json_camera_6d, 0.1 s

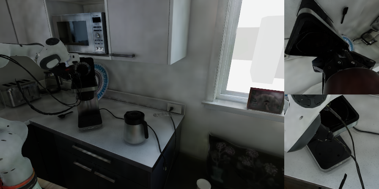R -472 -120 1200, 3 49 87, -87 -42 26, 26. Camera 696, -2 -93 -37
{"arm": {"position": [-0.472, -0.120, 1.200], "rotation": [-0.493, 0.767, -0.411, -0.870, -0.419, 0.261], "gripper": 0.026}}

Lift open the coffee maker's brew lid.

{"arm": {"position": [-0.471, -0.111, 1.198], "rotation": [-0.461, 0.768, -0.444, -0.879, -0.328, 0.346], "gripper": 0.025}}
